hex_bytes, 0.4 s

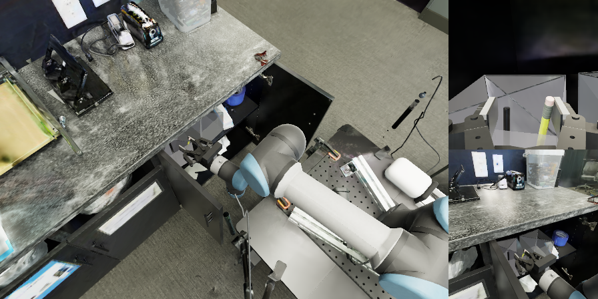R -153 1054 552, -79 11 61, 62 9 78, 47. Camera 1231, 0 89 45, 100 0 0

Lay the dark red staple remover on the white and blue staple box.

8427EE7CE7FC7F97FB55C
